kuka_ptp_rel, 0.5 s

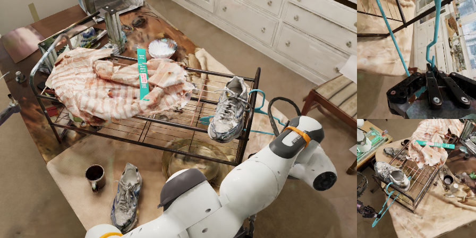R joints -61 37 34 -92 65 144 4, 741 -332 265, 83 34 -45, 53 -22 82, 7. Camera -111 -265 1245, 57 26 -78, 42 -91 0

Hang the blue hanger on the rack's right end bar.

PTP_REL {A1 -0.08, A2 0.04, A3 -0.05, A4 0.00, A5 0.03, A6 -0.37, A7 -0.07}
GRIP(39.7)
